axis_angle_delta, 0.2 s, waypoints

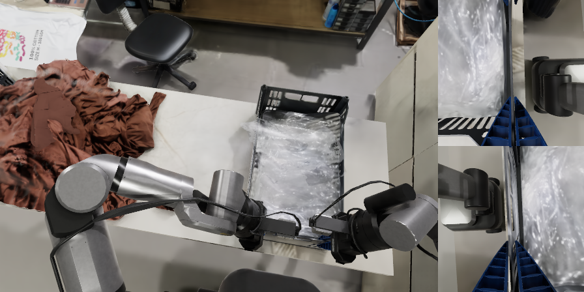R 260 -215 143, -13 34 -93, 99 -2 -14, 9. L 261 -50 142, 0 -43 -90, -100 1 0, 4. Camera 133 47 988, 40 7 -92, 17 -99 0

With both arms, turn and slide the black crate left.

right position: 0.4 -0.2 0.4; rotation: -0.29 -0.89 0.34 0.5; gripper: 3.7
left position: -0.5 0.2 0.3; rotation: 0.03 0.79 -0.61 0.3; gripper: 3.7
